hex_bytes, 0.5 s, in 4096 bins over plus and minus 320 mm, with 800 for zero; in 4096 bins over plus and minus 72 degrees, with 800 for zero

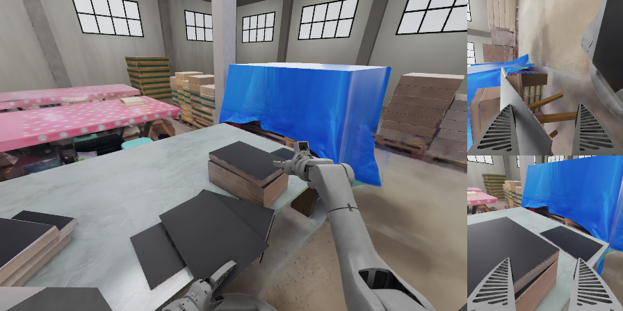R 258 439 760, 2 43 90, 100 -3 0, 119. L -16 674 363, 53 49 69, -30 87 -39, 119. Base. Camera 665, 1 47 88, 100 -1 0

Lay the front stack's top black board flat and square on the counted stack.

8008008008008008000218377847698CA846823240800800800
